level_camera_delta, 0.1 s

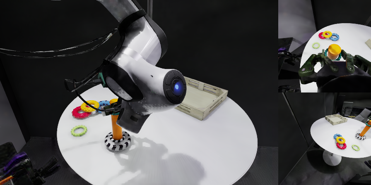R -88 364 545, -47 58 67, 82 2 57, 64. Camera 528, 0 48 87, 100 1 0

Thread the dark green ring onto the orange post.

R505544506502501499459
